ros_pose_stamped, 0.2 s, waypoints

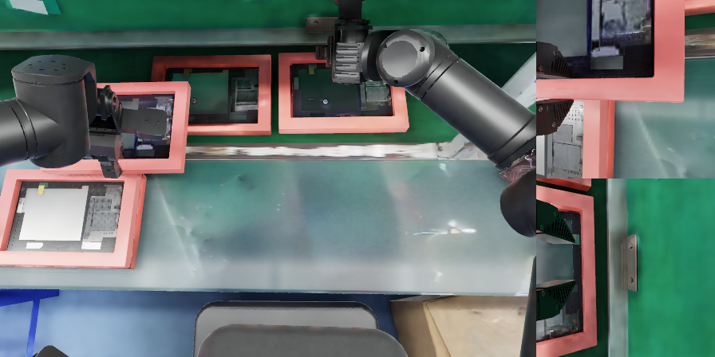R 670 -113 133, 58 0 -82, 0 -100 0, 45. L 421 360 109, 0 25 -97, -100 -1 0, 24. Camera 149 1 852, 30 5 -95, 2 -100 -4
right_pose: {position: {x: 0.6696, y: -0.1132, z: 0.1332}, orientation: {x: -0.953, y: -0.001, z: -0.303, w: 0.000}}
right_gripper: {position: 0.0449}
left_pose: {position: {x: 0.4206, y: 0.3598, z: 0.1088}, orientation: {x: -0.704, y: 0.699, z: 0.092, w: 0.089}}
left_gripper: {position: 0.0240}

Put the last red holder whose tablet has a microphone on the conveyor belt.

right_pose: {position: {x: 0.6695, y: -0.1135, z: 0.1331}, orientation: {x: -0.953, y: -0.001, z: -0.303, w: 0.001}}
right_gripper: {position: 0.0447}
left_pose: {position: {x: 0.4354, y: 0.3785, z: 0.1066}, orientation: {x: -0.707, y: 0.696, z: 0.093, w: 0.089}}
left_gripper: {position: 0.0130}
